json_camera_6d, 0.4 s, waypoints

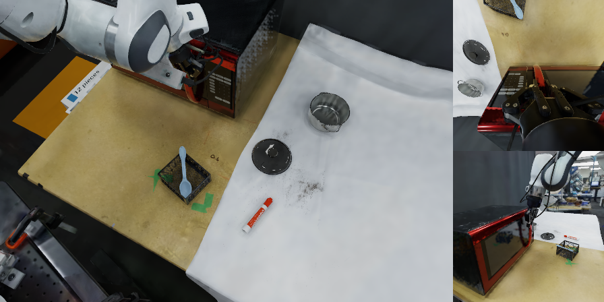R -107 -209 806, 11 24 97, -89 -41 20, 25. Camera 830, 0 -45 -89
{"arm": {"position": [-0.107, -0.209, 0.806], "rotation": [-0.445, 0.880, -0.166, -0.889, -0.412, 0.201], "gripper": 0.025}}

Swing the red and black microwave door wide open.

{"arm": {"position": [-0.140, -0.167, 0.803], "rotation": [-0.461, 0.864, -0.201, -0.883, -0.422, 0.208], "gripper": 0.000}}
